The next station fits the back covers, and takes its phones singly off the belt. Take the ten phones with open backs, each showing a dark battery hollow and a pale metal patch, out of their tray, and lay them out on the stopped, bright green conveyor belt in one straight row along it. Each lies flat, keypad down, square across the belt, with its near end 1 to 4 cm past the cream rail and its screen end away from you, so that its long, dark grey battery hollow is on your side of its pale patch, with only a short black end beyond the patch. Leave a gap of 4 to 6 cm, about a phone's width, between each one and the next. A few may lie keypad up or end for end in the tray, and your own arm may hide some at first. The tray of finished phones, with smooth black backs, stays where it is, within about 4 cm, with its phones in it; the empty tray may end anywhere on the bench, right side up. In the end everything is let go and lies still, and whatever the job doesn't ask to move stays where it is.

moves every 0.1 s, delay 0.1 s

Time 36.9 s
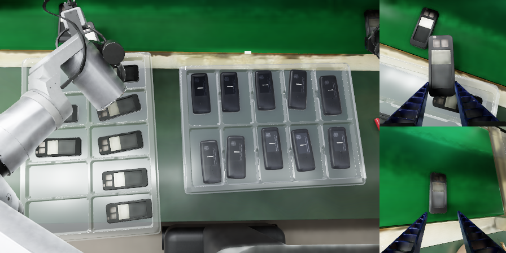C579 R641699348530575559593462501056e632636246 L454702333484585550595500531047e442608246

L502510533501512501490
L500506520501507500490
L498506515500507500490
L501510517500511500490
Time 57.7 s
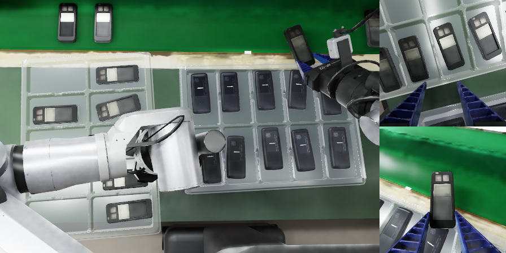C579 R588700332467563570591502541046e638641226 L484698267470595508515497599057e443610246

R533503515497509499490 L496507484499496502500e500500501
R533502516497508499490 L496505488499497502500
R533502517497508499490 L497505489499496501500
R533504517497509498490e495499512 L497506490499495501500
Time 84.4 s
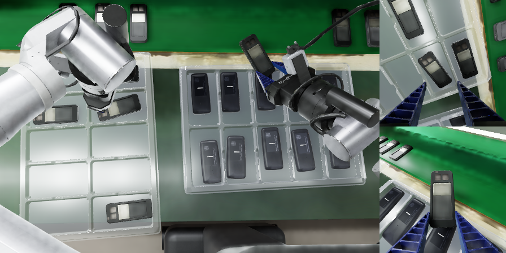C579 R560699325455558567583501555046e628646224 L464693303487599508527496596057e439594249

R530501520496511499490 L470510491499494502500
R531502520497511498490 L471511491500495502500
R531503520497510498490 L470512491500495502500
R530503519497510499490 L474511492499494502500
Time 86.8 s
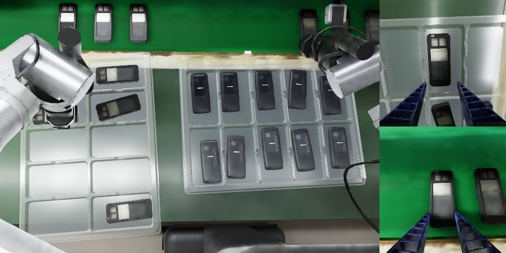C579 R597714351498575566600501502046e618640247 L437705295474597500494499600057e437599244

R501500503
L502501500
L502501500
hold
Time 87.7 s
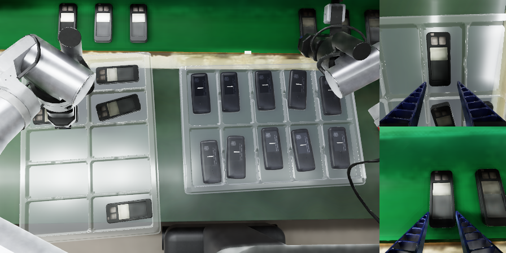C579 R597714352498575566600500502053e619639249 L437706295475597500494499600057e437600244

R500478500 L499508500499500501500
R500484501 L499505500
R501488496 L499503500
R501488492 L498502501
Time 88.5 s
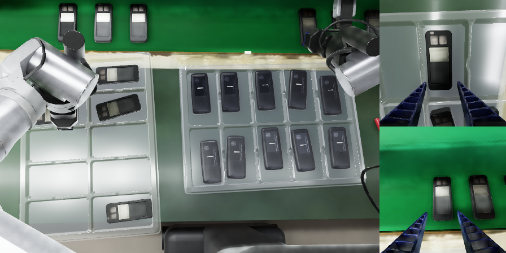C579 R597703350498575567600501502056e624639246 L437710295474597499494500600057e439602245

R500494495
R501495495 L499501500
R501494496 L498501500
R501495496 L499502499
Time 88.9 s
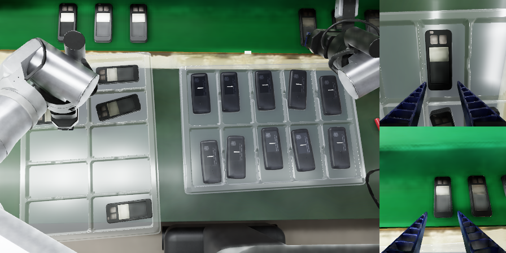C579 R596701348498575567600501502056e625639245 L437710295474597499494500600057e439603245

R501497498
hold
R502501499
hold
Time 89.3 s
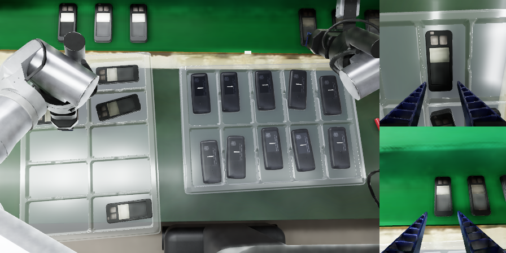C579 R597700348498575566600501502056e626639245 L437711295474596499494500600057e439603245

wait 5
L500502501
L500505501
L500506500
L499506500
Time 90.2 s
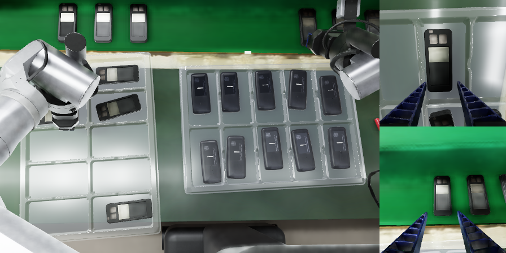C579 R597700348498575566600501502056e626639245 L437712295474597499494500600057e439604245

L499504499
L499502498
L499501498
L499501498
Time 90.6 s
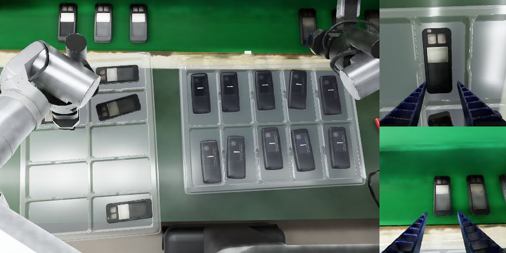C579 R597700348498575566600501502056e626639245 L437713296474597499494499600057e440604245

L499501498
L499500498
L499500498
L499500498
L499500498
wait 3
L500500499500499500481
L500500499500499500481
L500500502500500500489
L501499503501500500492
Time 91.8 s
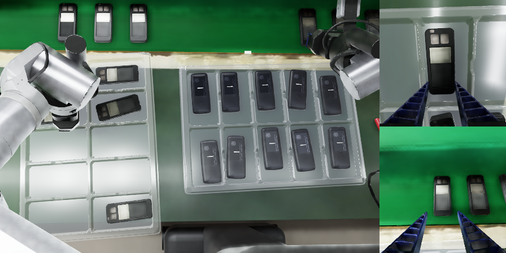C579 R597700348498575566600501502056e626639245 L437713294474596498494500600047e440604245

L501499503501500500492
L501499503501500500492
L502477504
L502454506
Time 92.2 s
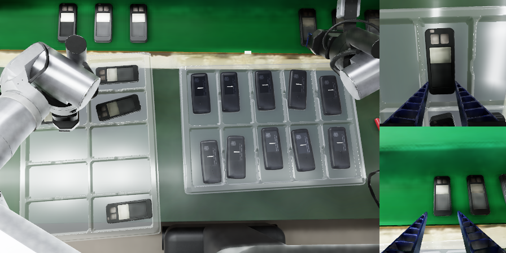C579 R597700348498575566600501502056e626639245 L437712294473596498493500600047e439604245

L502466508
L504489505
L503500501
L501500501
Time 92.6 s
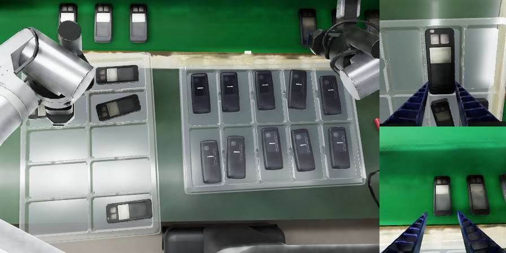C579 R597700348498575566600501502056e626639245 L437702296473596499493500600047e437597244

hold
L509495511500507500507
L518490521501514500500
L525490525502517501500
L527493522501517501500
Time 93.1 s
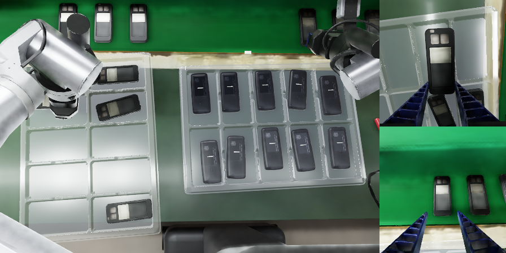C579 R597700348498575566600501502056e626639245 L441700301473596503506499600047e438598246

L530496520501518501500
L529497520502517501500
L530498519501517501500
L530498519501517501500
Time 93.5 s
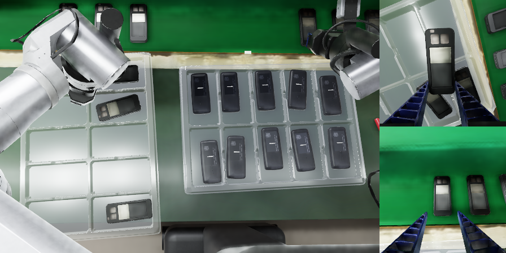C579 R597700348498575566600501502056e626639245 L453698309473596511531498595047e442599251

L530499519502517501500
L529500519502517501500
L531500519501517501500
L530500520501517501500e515511510
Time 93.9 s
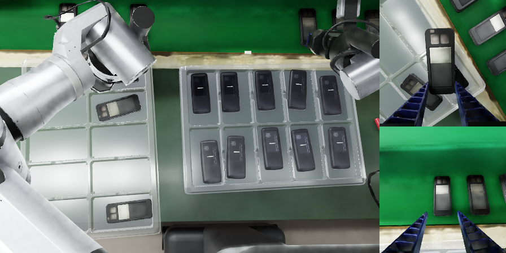C579 R597700348498575566600501502056e626639245 L465698317475595519554497584047e447602256

L529501519502517501500e515512509
L529502518502516501500
L529502519501517501500
L529502520501517501500
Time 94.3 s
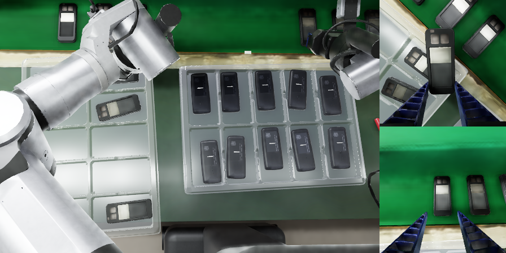C579 R597700348498575566600501502056e626639245 L477699324479594526573497568047e453605261

L528504520502516501500
L529505520502516501500
L528506520502517501500
L527506521502517501500
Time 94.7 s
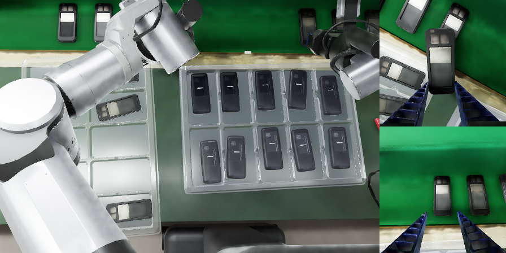C579 R597700348498575566600501502056e626639245 L489701332485594532588497548047e461608265

L525509521501516501500
L524510521501516501500
L518511519502516501500
L513512517502515501500
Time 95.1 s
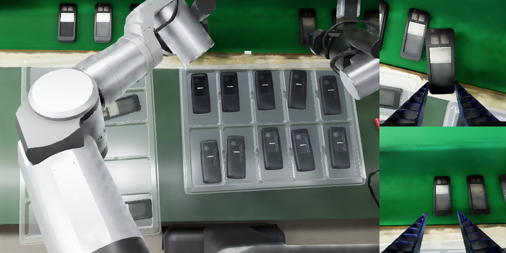C579 R597700348498575566600501502056e626639245 L500705341493593537597498524047e470610269

L506507510501509501500
L503506508501509501500
L503509510501514501500e508509498
L502507506501509501500e507508498
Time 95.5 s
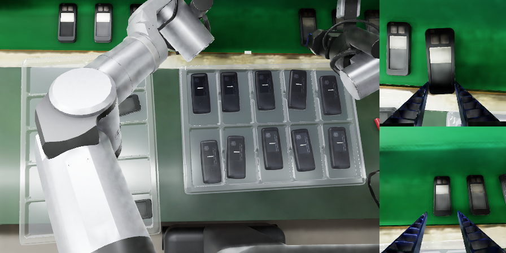C579 R597700348498575566600501502056e626639245 L502709345498592539600500505047e475612270

L500507504
L501507506
L501507506
L500505506
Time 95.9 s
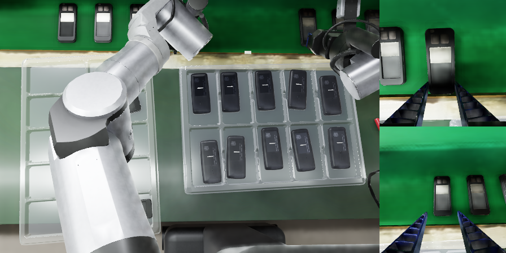C579 R597700348498575566600501502056e626639245 L503712347499592539600500501047e478615269

L500504506
L501504506
L501504506
L501503504
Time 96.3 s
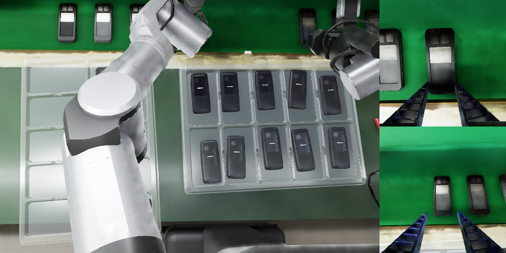C579 R597700348498575566600501502056e626639245 L503715349499592539600500501047e482616270

L500501503
L500499502
L500499501
hold
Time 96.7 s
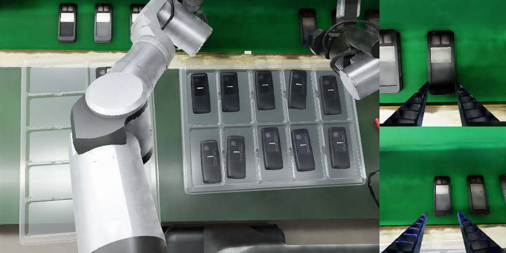C579 R597700348498575566600501502056e626639245 L503715349500592539600500501047e484617270

L499499501
hold
hold
hold
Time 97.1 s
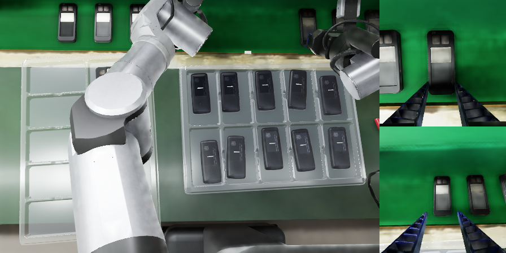C579 R597700348498575566600501502056e626639245 L503715349500592539600500501047e484617270

hold
R485497499502496500518 L500500501500500500514
R471495499503492501518 L500500501500500500510
R463495493504490502510 L502489500500500499505
R465494488504490502500 L503478500
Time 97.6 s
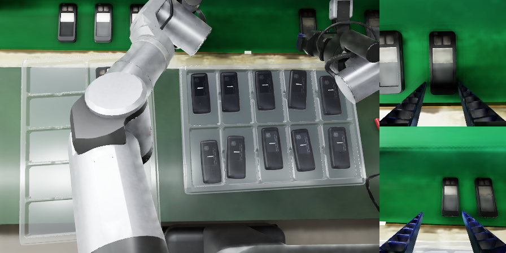C579 R589698347492572569599501510073e626640243 L503714349500592539600499502057e482615270

R466495482503490501500 L493476493498493498500
R467493481504490501500 L489481484496486495500
R469493479504490502500 L484487479495484494500
R471494478504490502500 L483492475495484494500
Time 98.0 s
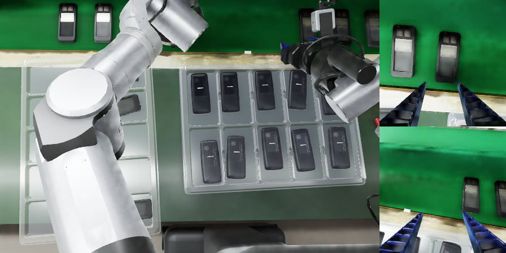C579 R577696340483569571598502522073e626642239 L499706345499593536599495516057e473612269

R473494477504490501500 L482495474495484494500
R472494475503489501500 L482496474495484494500
R473493475503489501500 L481497474495484494500
R474493475504490501500 L481497474495484494500
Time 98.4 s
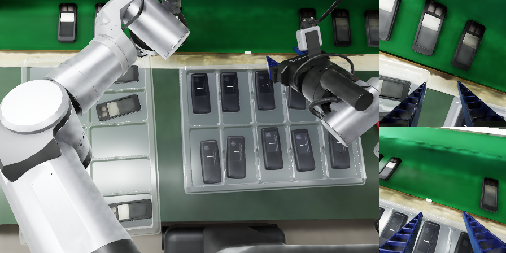C579 R567693330471565571593502536073e628643233 L492703335500595530591488540057e461610264

R474494474504490501500 L481498474494483494500
R474494473503490502500 L481498474494483493500e479502482
R475493474504490502500 L481499475495484494500e479502480
R476493473504490501500e501503483 L480500474495483494500
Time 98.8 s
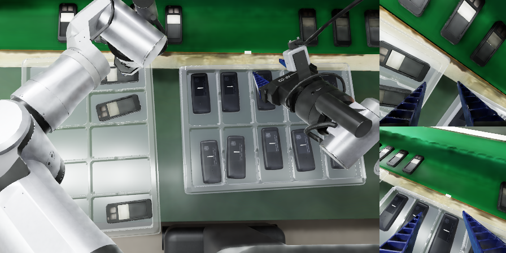C579 R557690320460560569587502549073e631644227 L484702325502597523577484562057e452609258

R476494472503490501500e501503484 L481500474495483494500
R475493472503490502500 L480500474495483494500
R477494473504490502500 L481501475495483493500
R479495473504490501500 L480502475495483494500
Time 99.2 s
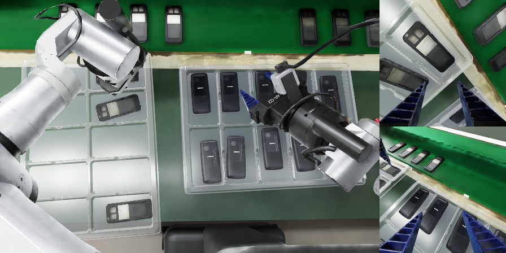C579 R548688309450556566580500561073e632645221 L477701315506598517557482580057e444607250

R482496476504490501500 L482503477495483494500
R484495480504490502500 L485503479495484494500
R487497484503491501500 L486503483495483494500
R489497486503490501500 L488503486495483494500
